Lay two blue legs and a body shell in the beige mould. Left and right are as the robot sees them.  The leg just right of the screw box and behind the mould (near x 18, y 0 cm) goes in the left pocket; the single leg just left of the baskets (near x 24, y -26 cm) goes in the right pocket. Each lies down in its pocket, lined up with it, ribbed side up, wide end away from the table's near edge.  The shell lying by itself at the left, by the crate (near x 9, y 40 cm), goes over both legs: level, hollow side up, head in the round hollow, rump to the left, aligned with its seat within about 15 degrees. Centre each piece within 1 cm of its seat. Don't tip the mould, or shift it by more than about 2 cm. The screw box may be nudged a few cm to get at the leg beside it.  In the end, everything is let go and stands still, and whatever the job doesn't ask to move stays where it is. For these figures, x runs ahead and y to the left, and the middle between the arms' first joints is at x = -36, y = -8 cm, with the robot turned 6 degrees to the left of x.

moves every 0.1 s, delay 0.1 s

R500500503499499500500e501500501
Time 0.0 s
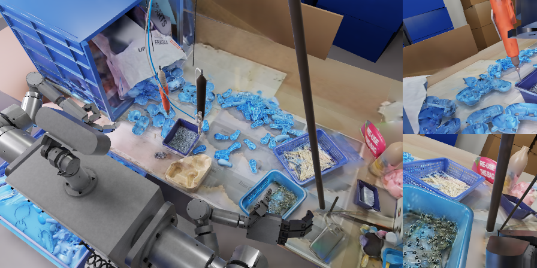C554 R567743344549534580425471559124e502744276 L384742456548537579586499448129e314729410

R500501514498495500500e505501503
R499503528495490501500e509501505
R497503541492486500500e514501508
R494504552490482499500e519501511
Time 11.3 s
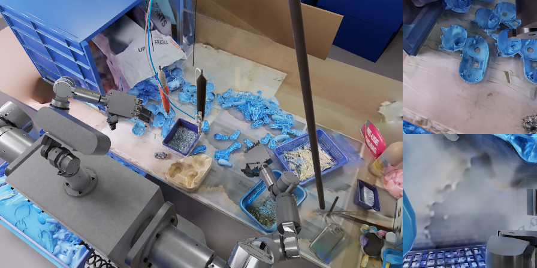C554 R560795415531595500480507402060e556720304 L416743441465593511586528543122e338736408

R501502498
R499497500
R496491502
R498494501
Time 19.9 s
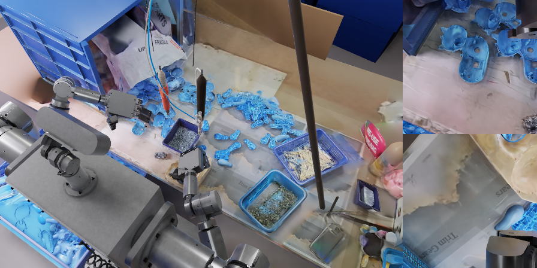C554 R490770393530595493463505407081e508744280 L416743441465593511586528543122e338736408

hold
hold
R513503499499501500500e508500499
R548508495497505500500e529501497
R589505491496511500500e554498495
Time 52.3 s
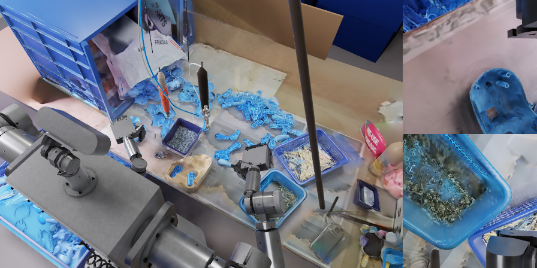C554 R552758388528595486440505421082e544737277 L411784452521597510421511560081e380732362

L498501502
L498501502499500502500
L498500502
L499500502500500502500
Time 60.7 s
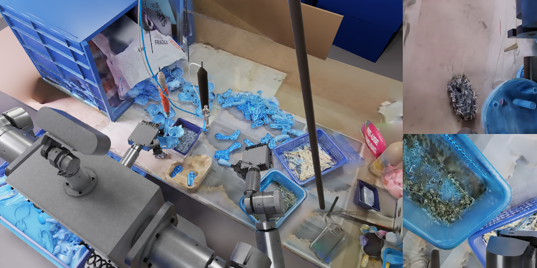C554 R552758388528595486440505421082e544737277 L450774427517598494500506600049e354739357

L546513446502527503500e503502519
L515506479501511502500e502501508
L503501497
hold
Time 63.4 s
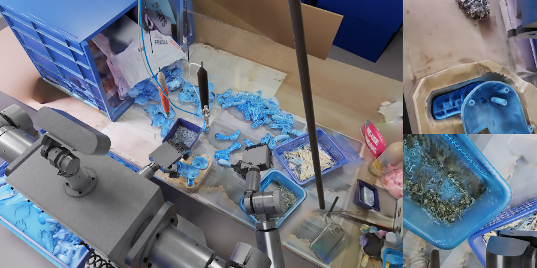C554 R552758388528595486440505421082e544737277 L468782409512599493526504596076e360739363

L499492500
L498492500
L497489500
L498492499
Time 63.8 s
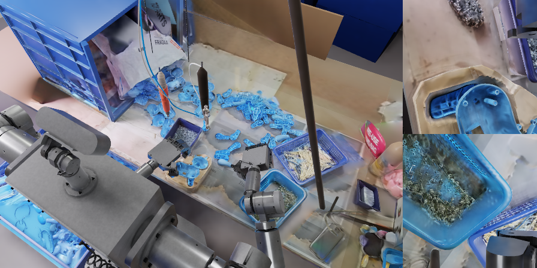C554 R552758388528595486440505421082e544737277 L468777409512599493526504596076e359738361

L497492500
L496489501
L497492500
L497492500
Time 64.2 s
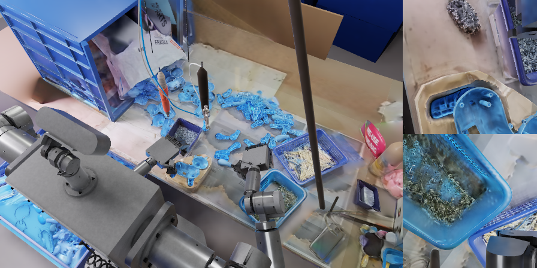C554 R552758388528595486440505421082e544737277 L467773409512599492526504596076e357738359

L495489500
L497492500
L497492500
L495489500
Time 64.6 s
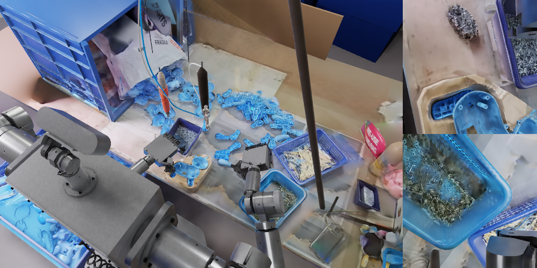C554 R552758388528595486440505421082e544737277 L465769409512599493526504596076e356738357

L497492500
L497492500
L496489500
L497492500
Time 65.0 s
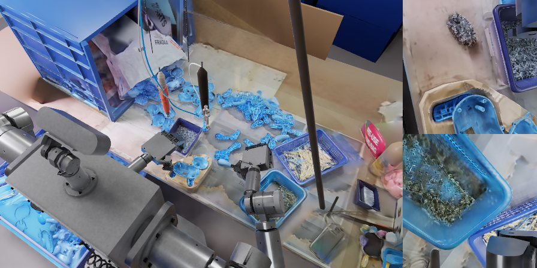C554 R552758388528595486440505421082e544737277 L463765409512599493526504596076e355737354

L499498500
hold
hold
hold
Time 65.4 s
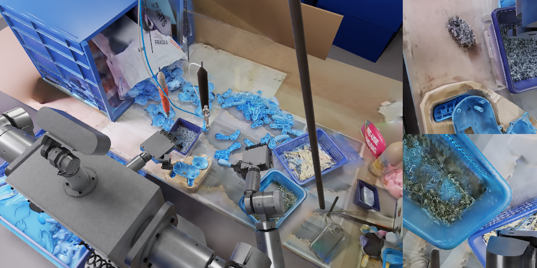C554 R552758388528595486440505421082e544737277 L463764409512599492526504596076e354737353

hold
hold
hold
hold
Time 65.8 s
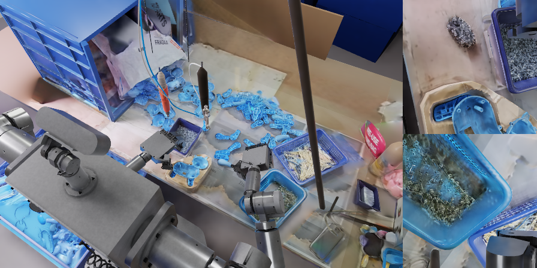C554 R552758388528595486440505421082e544737277 L463764409512599492526504596076e354737353

hold
hold
hold
hold
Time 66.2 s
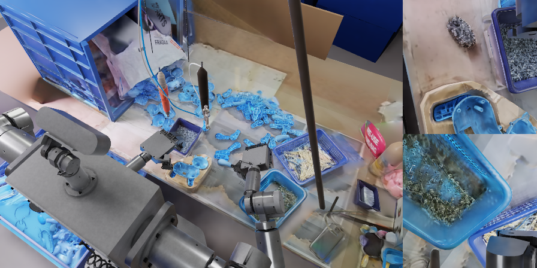C554 R552758388528595486440505421082e544737277 L463764409512599492526504596076e354737353

hold
hold
hold
hold
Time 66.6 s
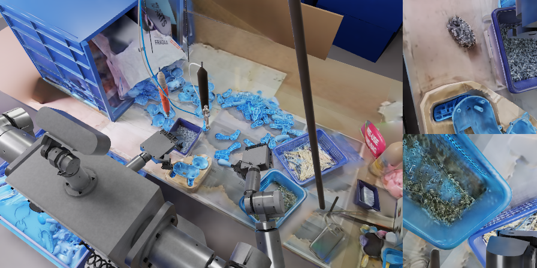C554 R552758388528595486440505421082e544737277 L463764409512599492526504596076e354737353

done
